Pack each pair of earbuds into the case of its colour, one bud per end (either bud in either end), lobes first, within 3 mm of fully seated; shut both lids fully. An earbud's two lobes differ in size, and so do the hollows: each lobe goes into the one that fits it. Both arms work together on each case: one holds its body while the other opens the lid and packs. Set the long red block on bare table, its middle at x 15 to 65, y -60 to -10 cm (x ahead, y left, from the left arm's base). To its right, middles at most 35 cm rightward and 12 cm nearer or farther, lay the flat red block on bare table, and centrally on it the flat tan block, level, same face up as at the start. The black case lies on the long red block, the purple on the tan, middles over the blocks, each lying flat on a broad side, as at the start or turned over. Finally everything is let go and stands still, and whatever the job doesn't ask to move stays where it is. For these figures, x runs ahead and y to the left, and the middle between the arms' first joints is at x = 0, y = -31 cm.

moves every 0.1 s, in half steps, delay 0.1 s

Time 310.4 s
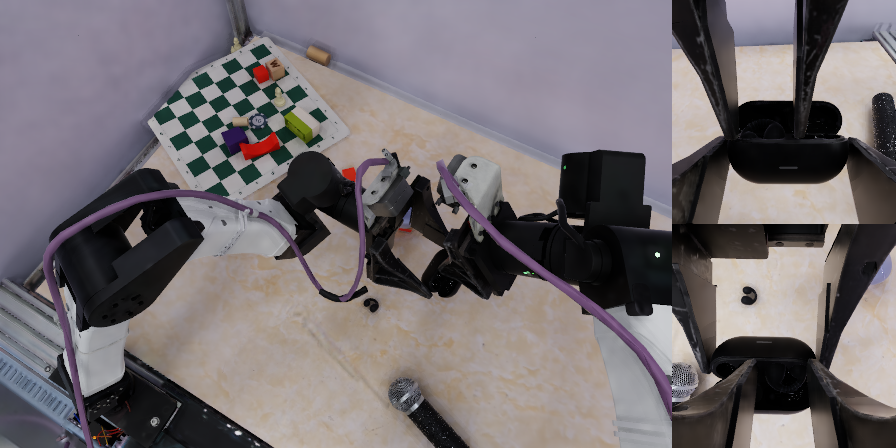C566 R536631296439569538555503583031 L537635292582489443443499418069

R521480488 L501508502
R512502489491500496500 L501508502
R510508492493500495500 L500508500
R510508497495500496500 L500508500
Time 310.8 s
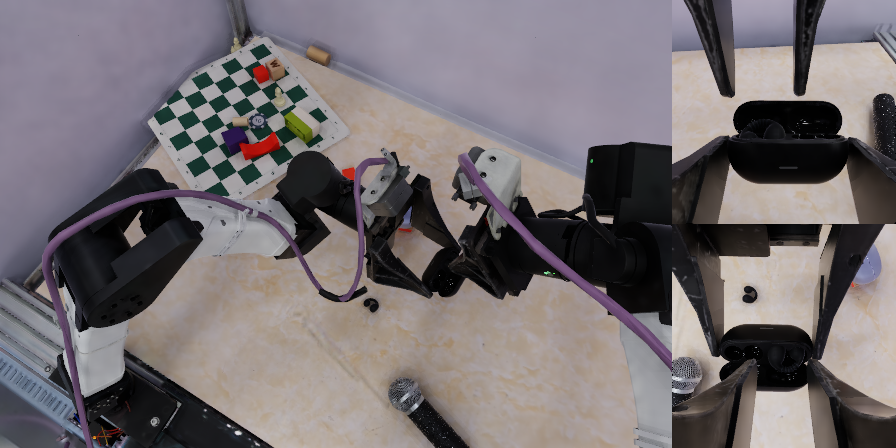C566 R537626295438568539556502583031 L537635292582489443443499418069

R512512500495500496500 L500508500
R510512501495500496500 L500508500
R511510503 L500508500
R510512501 L500508500
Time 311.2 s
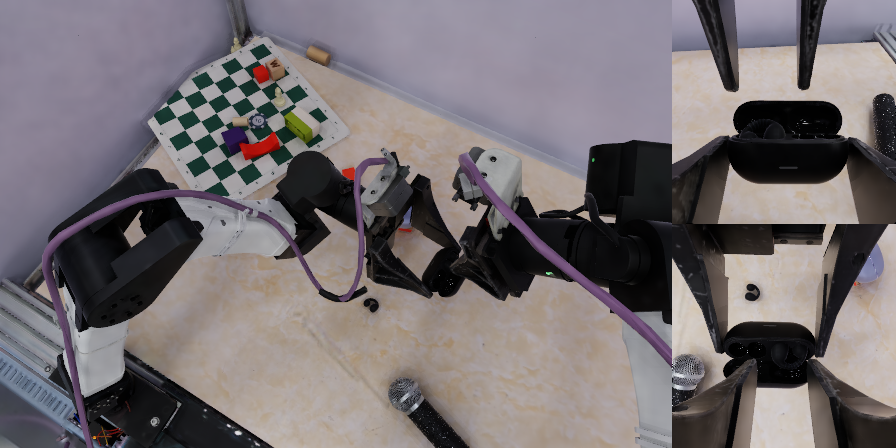C566 R537625294438569538555503584031 L537635292582489443443499418069

R509508500 L500508500
R507504501 L500508500
R505502502 L500508500
R504502503 L500508500
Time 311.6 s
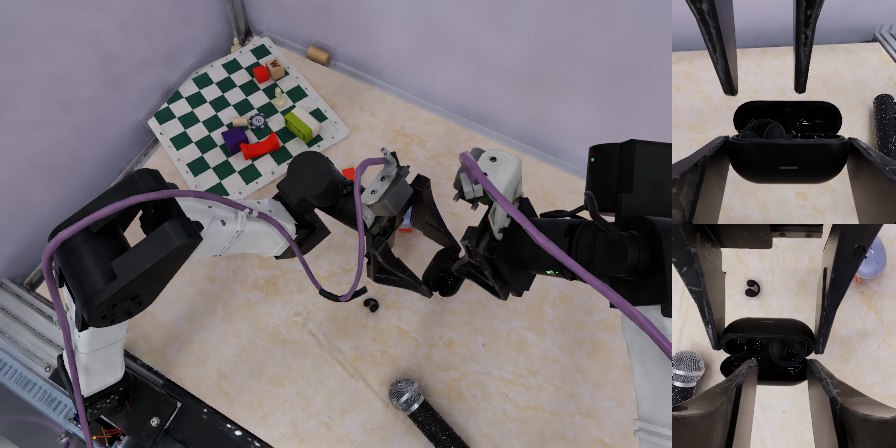C566 R538627294439570537555504583031 L537635292582488443443499418069

L500508500
L500508500
L500506500
L500506500
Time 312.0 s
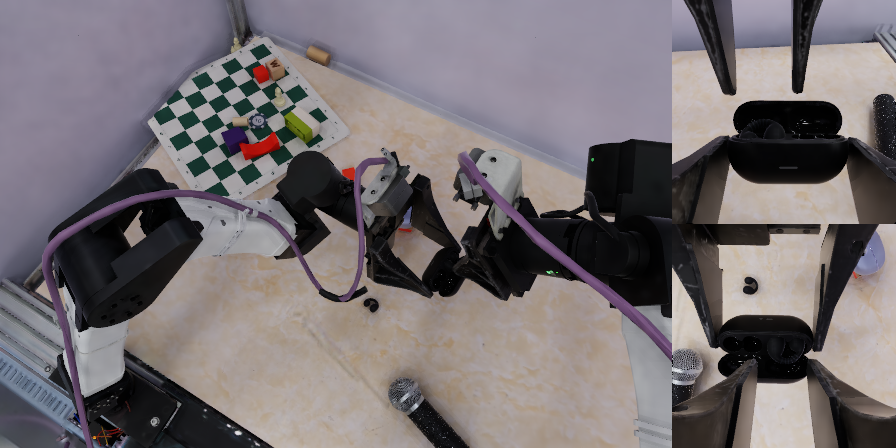C566 R538627294440570537555503583031 L537635292582488443443499418069

L500506500
L500506500
L500506500
L500504500
L500504500
L500504500
L500504500
L500504500
R501478490497510495512 L500504500
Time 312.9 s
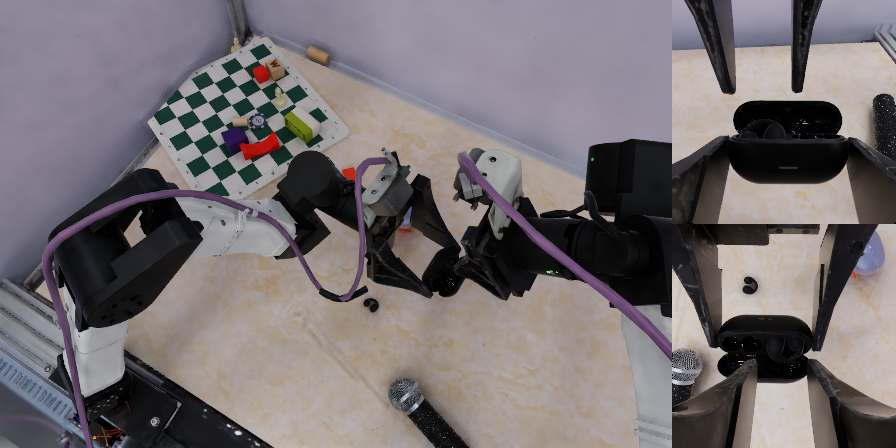C566 R538627294440570537555503583031 L537635292582489444443498418069

R502458478494520490512 L500504500
R495456471490534483510 L500504500
R488464458487544480500 L500504500
R477470451489550481500 L492504523500494500490
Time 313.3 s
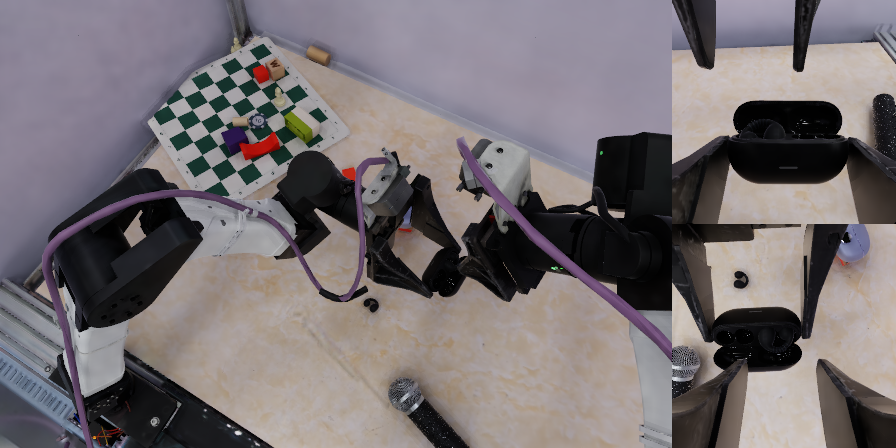C566 R540624294447574541563501578043 L537635292582489444443498418069

R481468449494556481500 L485504547500488500490
R492466461502558483500 L475504571500482500490
R499466473507556487500 L467504592500478500490
R502474483509550491500 L466504590500478500490
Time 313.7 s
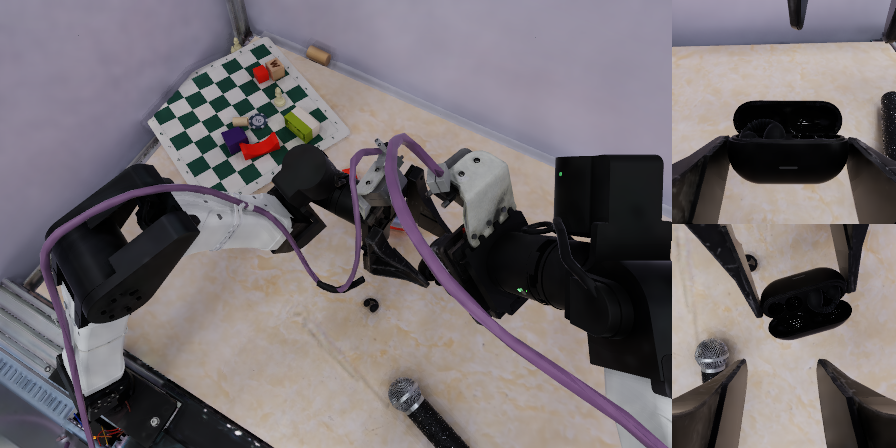C566 R536621287464581546577498563043 L535635298584489447447498415069

R503478485510548492500 L464504584500478500490
R500478484513548495500 L462504580500480500490
R498476485514546497500 L463504573500482500490
R496472484519550496500 L472504552500486500490
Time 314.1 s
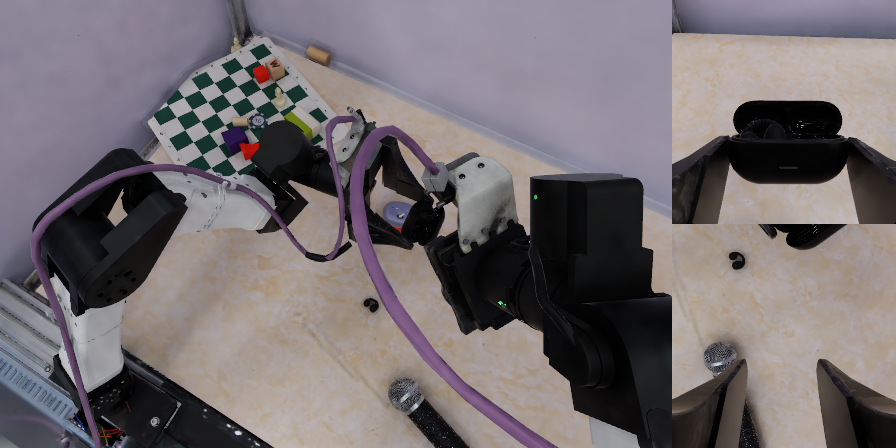C566 R536620285478582553588494547043 L530635311590489458457499410069

R498468488522554499500 L485502527500492500490
R497474490525560500500 L496502505
R498478492526562502500
R498484501529566502500
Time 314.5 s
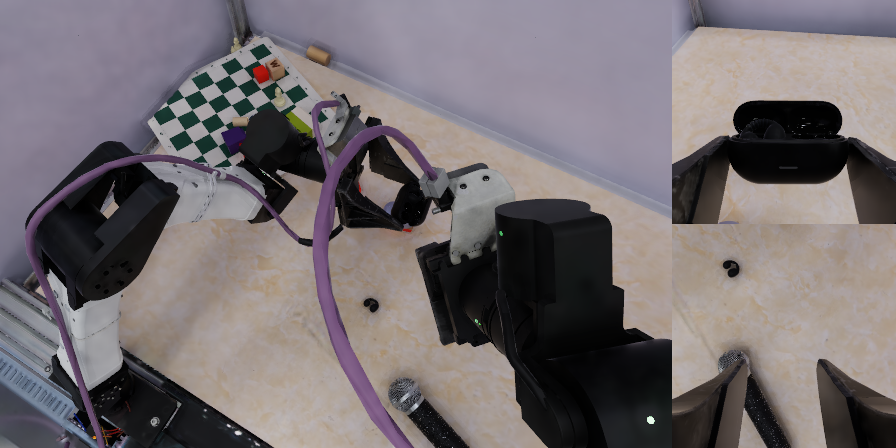C566 R534619282491579560596490527043 L527635317592489462462499408069

R498492505530566504500
R495508516528568505500 L497504499
R493522524528568505500
R487538535526564502500
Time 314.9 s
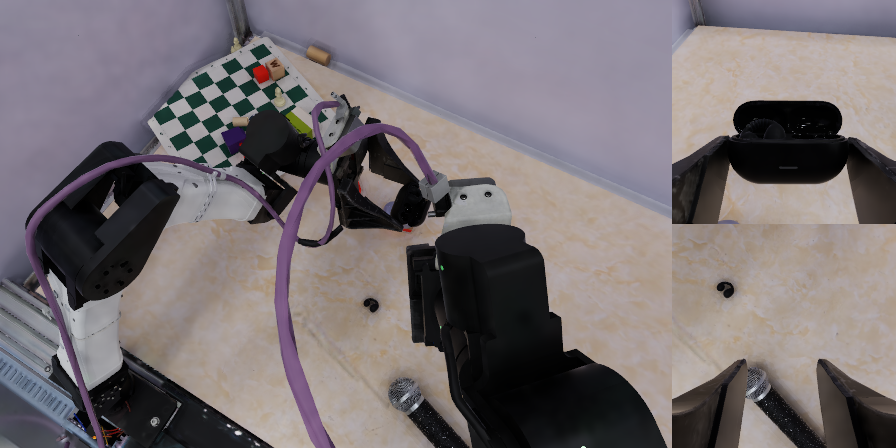C566 R531621282507574566599489501043 L527635317592489462462498408069

R484556541524560498500
R483568544519554496500
R481578540518552495500
R481576536521550493500
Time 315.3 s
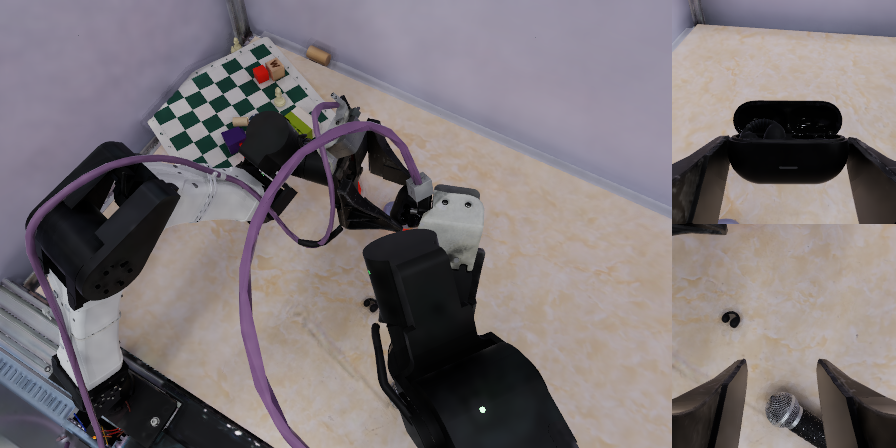C566 R527630286523570567597489478043 L527636317592489462462498408069

R480570530525548491500
R480570525528546489500
R479572521532546487500
R484566516532544487500
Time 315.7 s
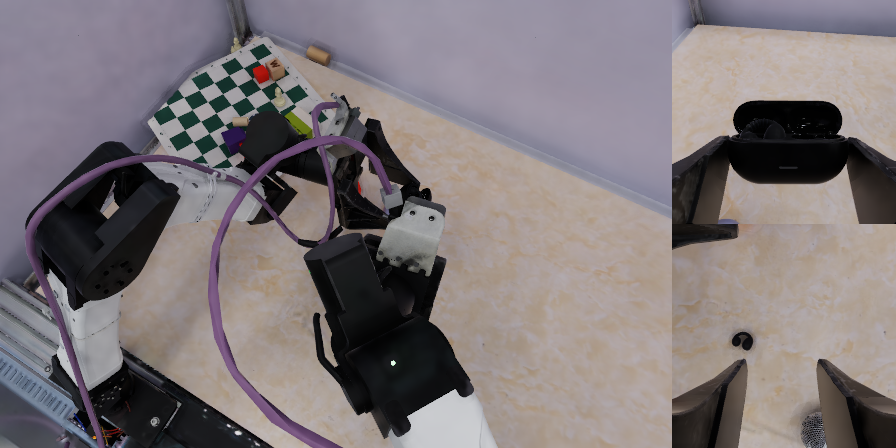C566 R522642290538566565591487460043 L527636317592489462462498408069

R482568512535542485500
R482568508541540484500
R488556502540536485500
R484558495545532482500
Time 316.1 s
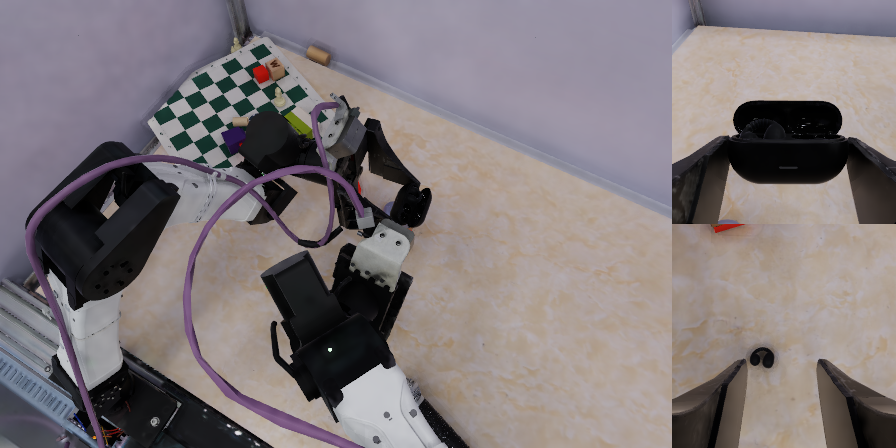C566 R517655292551557565583488446043 L527635317592489462462498408069

R483550494548530483500
R489540492546526484500
R495538491538522486500
R507530492532516487500
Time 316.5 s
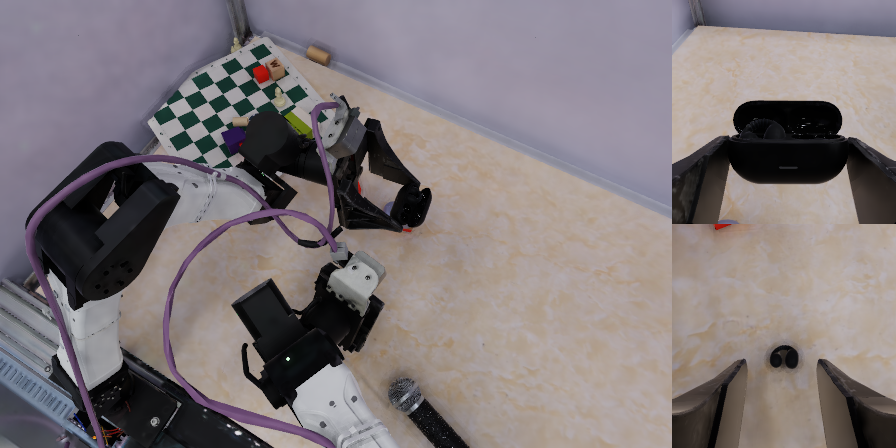C566 R512666292560544566577492436043 L527635317592489462462498408069

R512524493526514490500
R511524491521510488500
R507520492517508490500
R507516487515506489500
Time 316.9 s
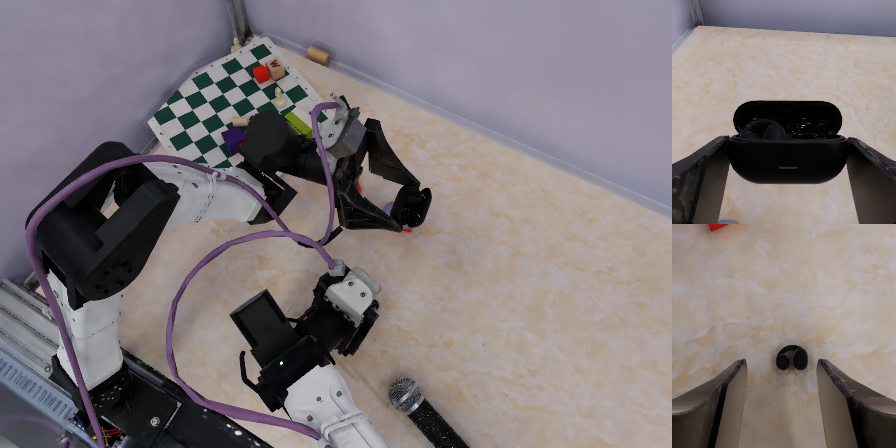C566 R513671292564538567573497432043 L527635317592489462462498408069

R508514486512506489500
R508512486511506487500
R508514486511506487500
R508514486511504487500
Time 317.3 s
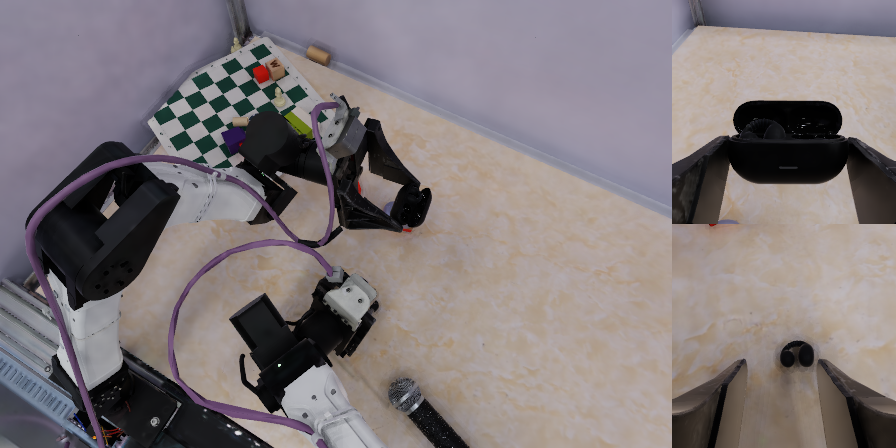C566 R512674292564537567572499431043 L527635317592489462462498408069

R508506486509504488500
R510500485509504488500
R510494485507504487500
R510494485507504487500
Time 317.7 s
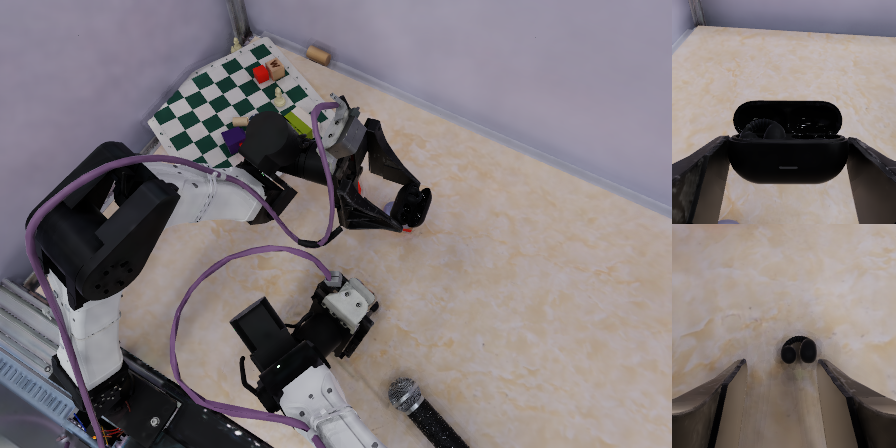C566 R512676292565536567572500431043 L527635317592489462462498408069

R510494485507502487500
R510494485507502487500
R511494487505502488500
R510492492504502491500
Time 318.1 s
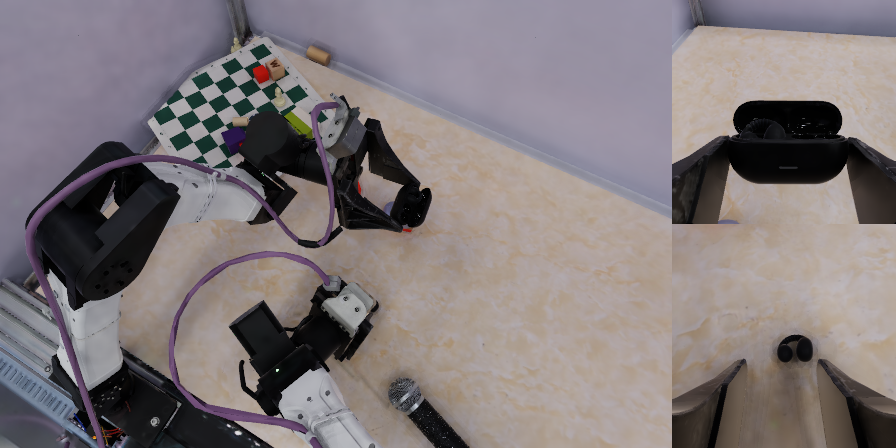C566 R512676291566533568572499431043 L527635317592489462462498408069

R506490499504502495500
R504494500
hold
hold
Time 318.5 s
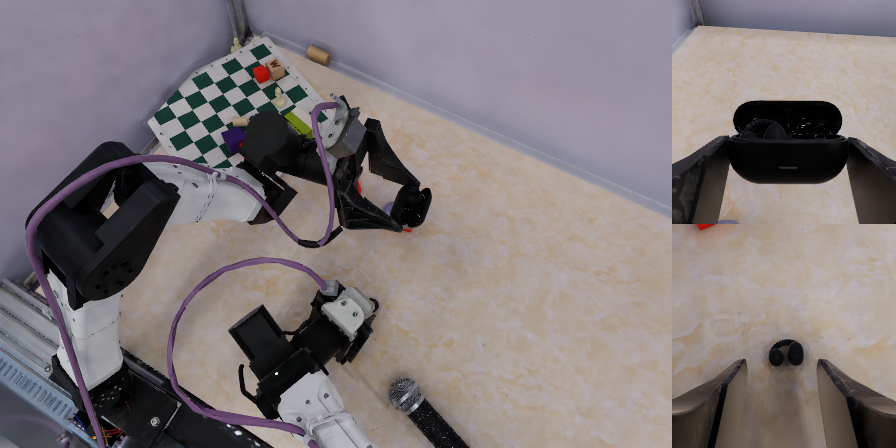C566 R513675291567529568571498430043 L527635317592489462462498408069

hold
hold
R511512508
R518522513
R522524515
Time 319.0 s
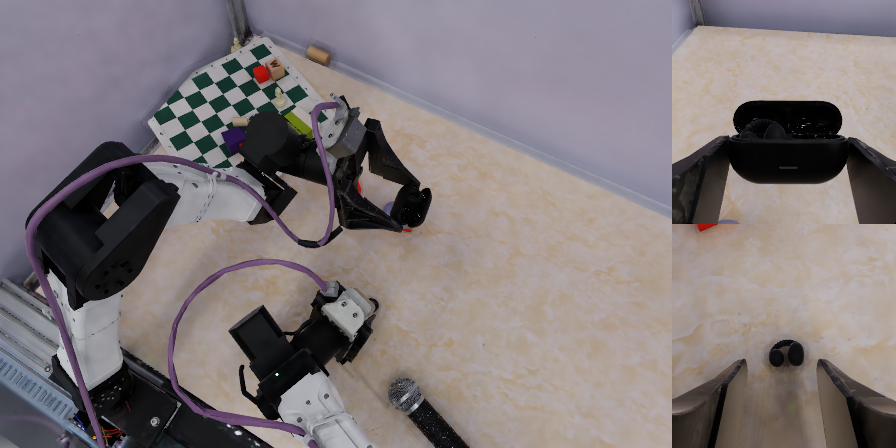C566 R513676290567529568571499430043 L527635317592489462462498408069

R519522522
R517522522
R515526519
R513530516
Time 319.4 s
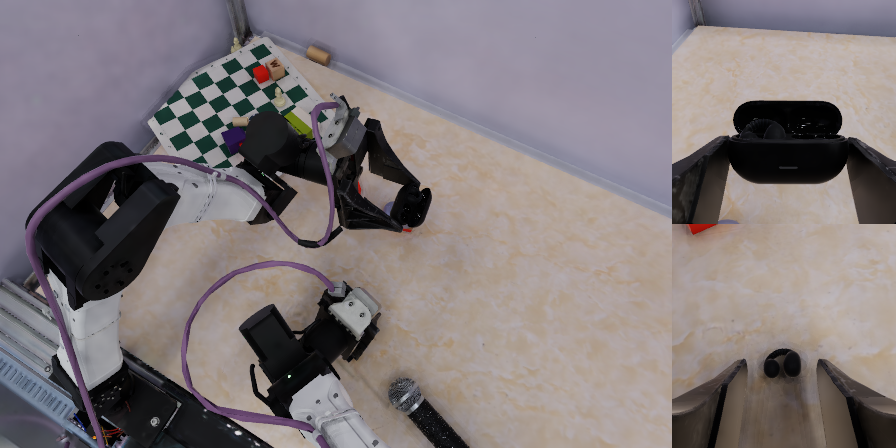C566 R516678292568528568571500430043 L527635317592489462462498408069

R509528511494498501500
R506528510494498501500
R505530509494498501500
R507534508492498502500
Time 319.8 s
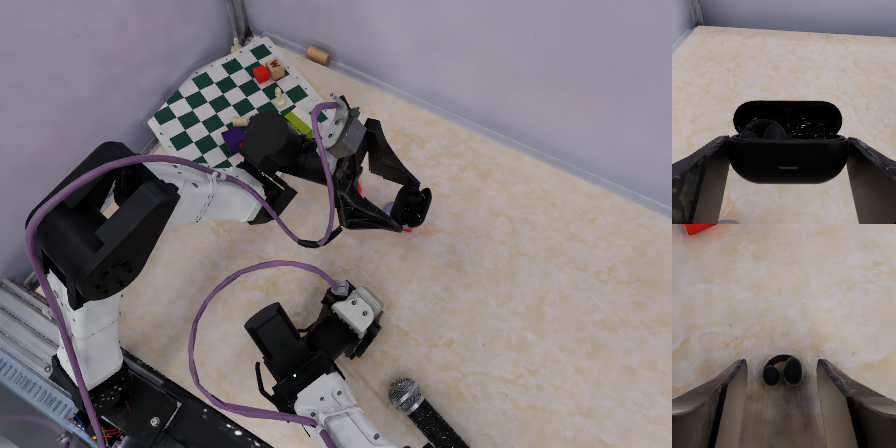C566 R517680293568527568571500430043 L527635317592489462462498408069

R507534505492498502500
R507528505492498502500
R505524504493498504500
R503520505493498504500
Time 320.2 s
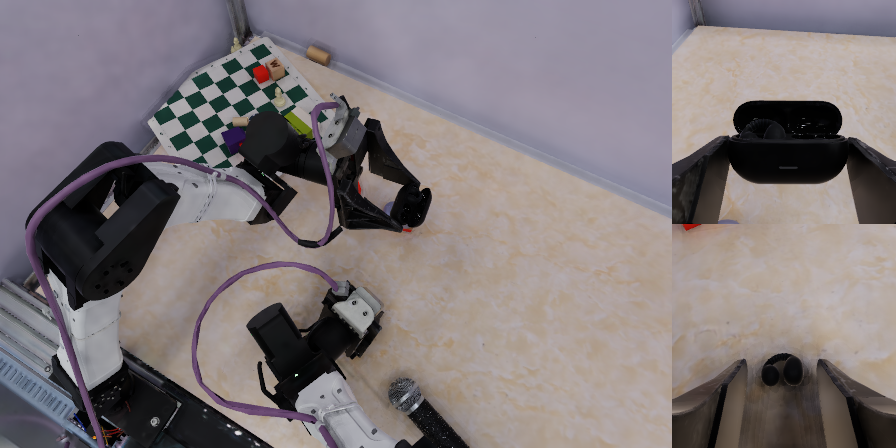C566 R517681293568527568571500430043 L527635317592489462462498408069

R503520505493498504500
R503520505493498504500
R502520503495498503500
R499514503
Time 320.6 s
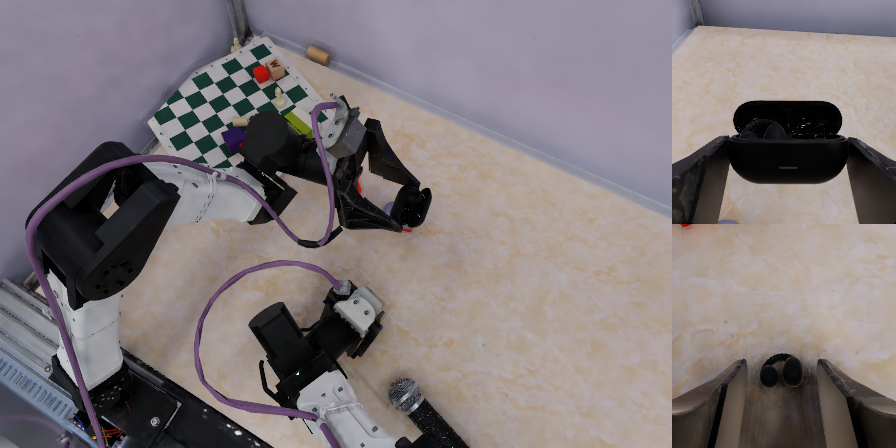C566 R518683294568528568571499430043 L527635317592489462462498408069

R497506502
hold
hold
hold
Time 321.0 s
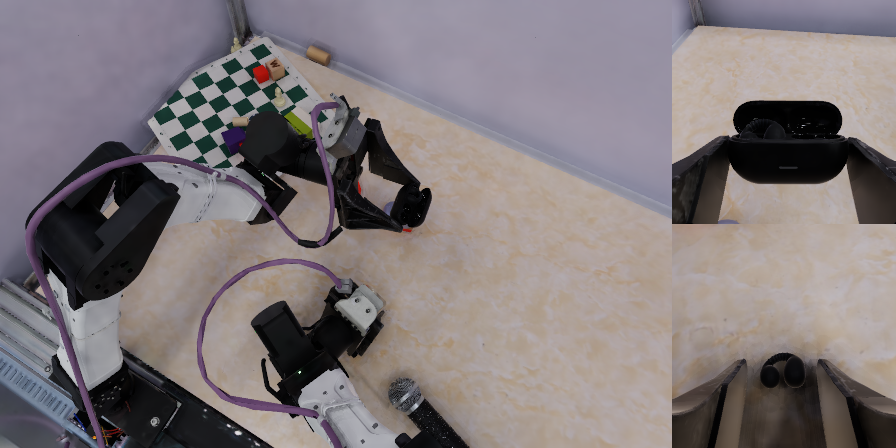C566 R518684294567529568571499430043 L527635317592489462462498408069

hold
R500502500497500499460
R500502500497500499460
R501502497497500499469
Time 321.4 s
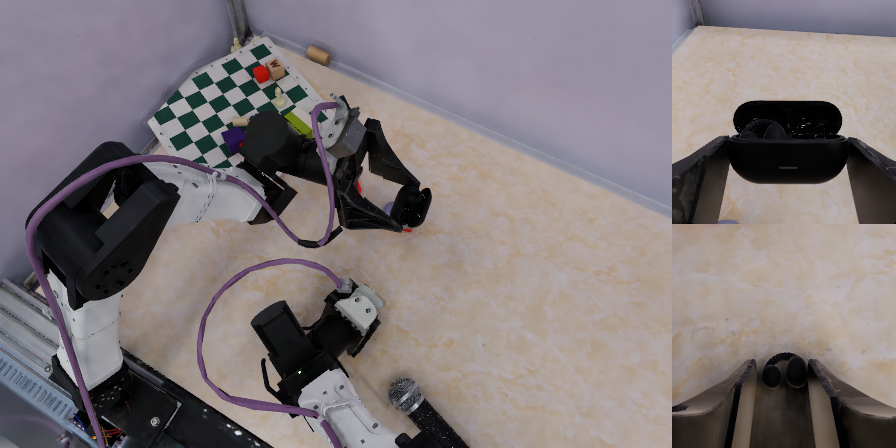C566 R517684294567529568571500430029 L527635317592489462462498408069

R501502497497500499476
R502500499497500499476
R501502497497500499476
hold
hold
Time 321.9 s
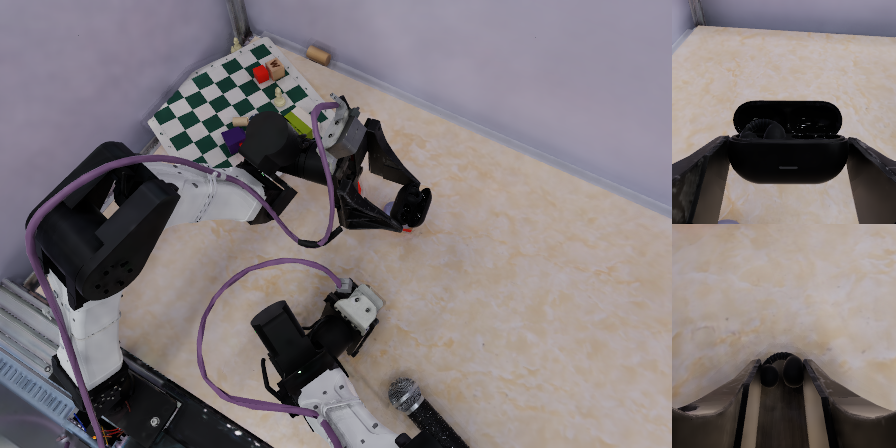C566 R517684294567530568571499430025 L527635317592489462462498408069

hold
hold
R500476500 L485500527500494500490
R500450500 L469500552500488500490
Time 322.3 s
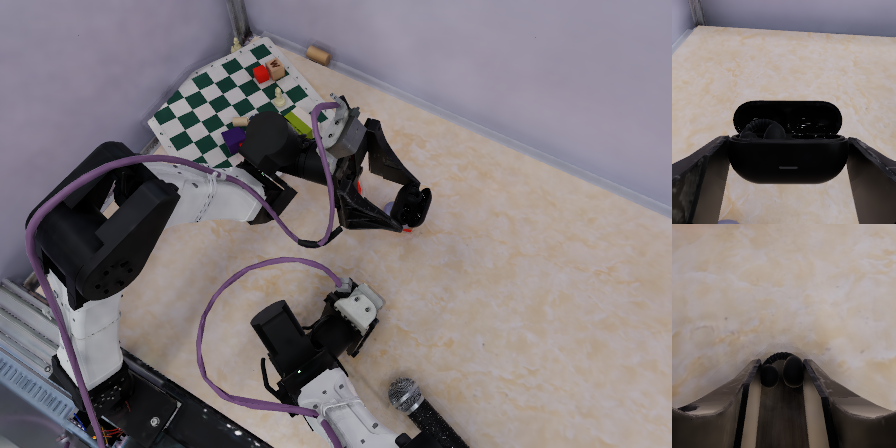C566 R518684294567530568571499430025 L527635317592489462462498408069

R499440503 L468500557500486500490
R497426506494496506490 L456500573500482500490
R492410518493494513490 L453500572500482500490
R489404525495494516490 L460498559500484500490
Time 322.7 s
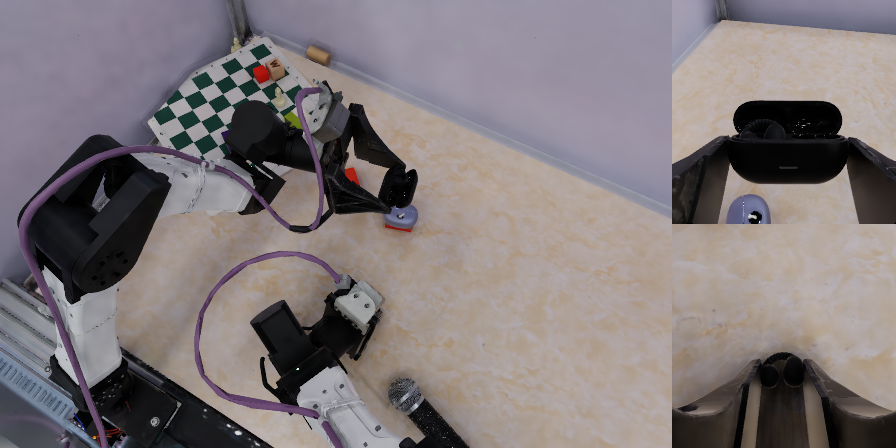C566 R518683292567534566573491432025 L522635325595489469469498405069

R488410527491492521490 L455500564500482500490
R488428523484488520490 L450500567500482500490
R489446518483488519490 L456500557499484498490
R487450514479486521490 L470498540499490498490
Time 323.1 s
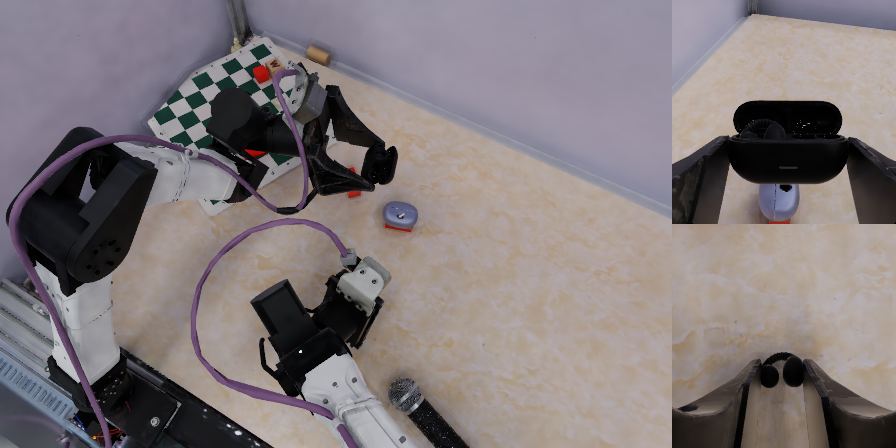C566 R517676295561546564575491435025 L515635335597489478478498402069

R484446511477484524490 L485498518
R480440509474480531490 L497500504
R479436507473480533490
R480438497470478533490
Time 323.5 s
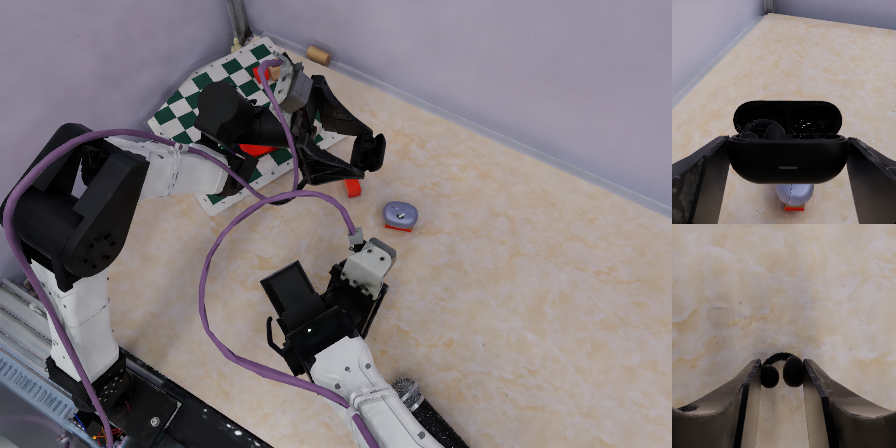C566 R515676295552563558580487442025 L512635338598489482481499402069

R480444488469478531490
R480454477467478532490 L501504502
R482460469465478531490 L501504502
R484466463465480531490 L501504502
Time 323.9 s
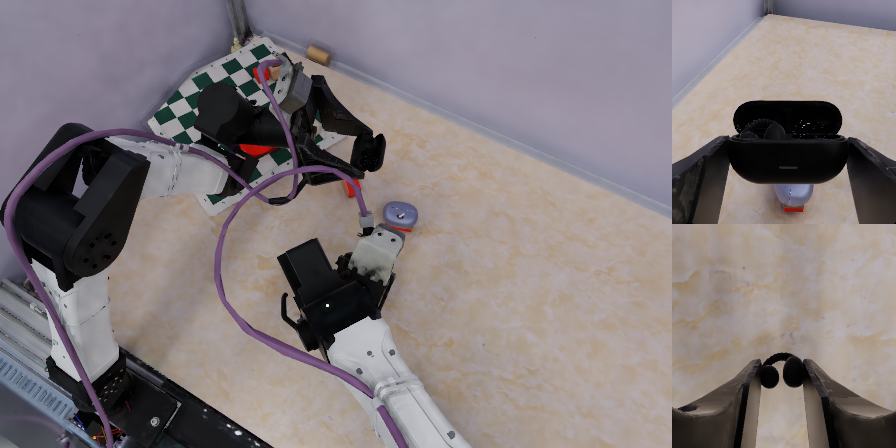C566 R514675291538580546586487451025 L512635338598488482481498402069

R485472460465482528490
R485482453465484527490
R487490448462484526490 L501496502
R486496446460486527490 L501496502
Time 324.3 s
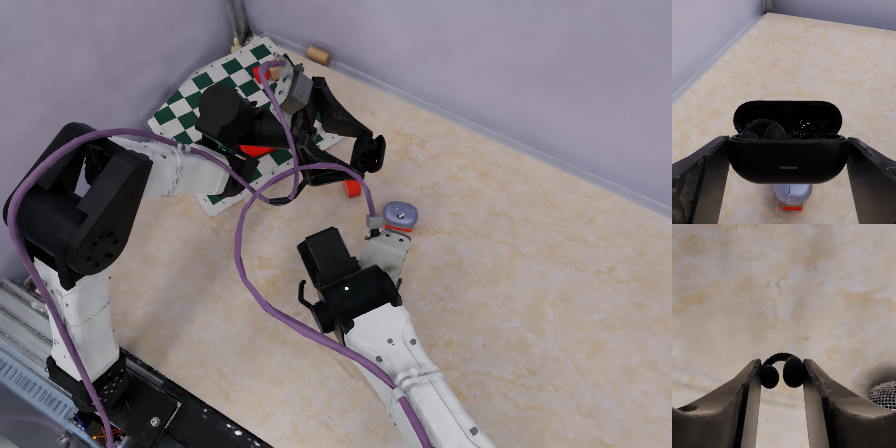C566 R513675283525593528590488459025 L512636338598488482481497402069

R488500445460488527490
R487502443458490528490
R485500440458492528490
R484492443458492531490 L501496502
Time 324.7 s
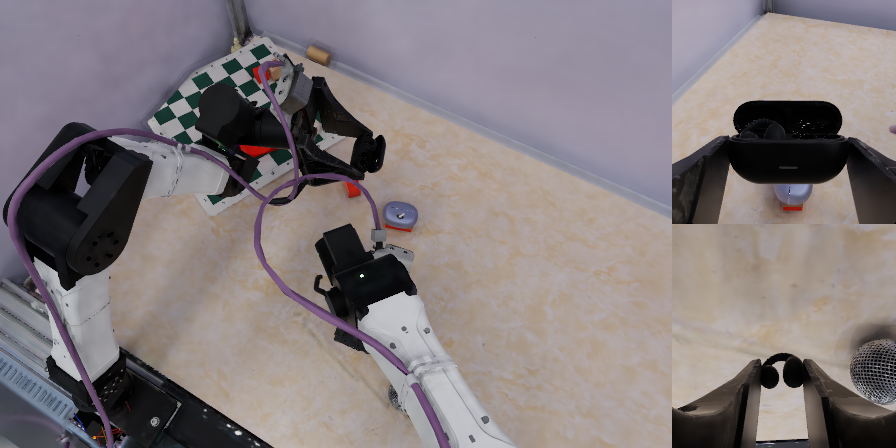C566 R513676274513599506593490464025 L512636338598488482481497402069

R482486444460494531490
R482500451463496532490
R483514457470498528490
R484516472480498522490
